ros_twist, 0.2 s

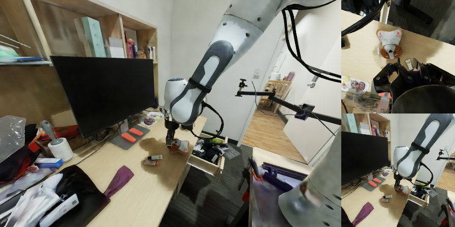R 523 -14 102, 4 -2 -100, -39 92 -3, 49. Camera 268 378 520, 49 -74 -45, -82 -57 4

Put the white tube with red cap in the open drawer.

twist: {linear: {x: 0.038, y: 0.099, z: 0.001}, angular: {x: 0.03, y: 0.02, z: 0.07}}
gripper: {position: 0.048}
